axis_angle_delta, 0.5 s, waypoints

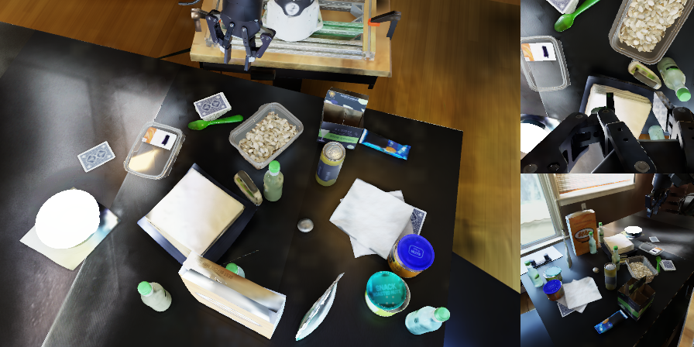R 386 -102 343, 17 -10 -98, 28 96 -5, 42. Camera 970 6 1001, -44 -5 -89, -10 99 0

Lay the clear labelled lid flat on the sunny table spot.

position: 6.0 -11.4 -10.5; rotation: 0.08 0.09 -0.99 37.8; gripper: 4.2
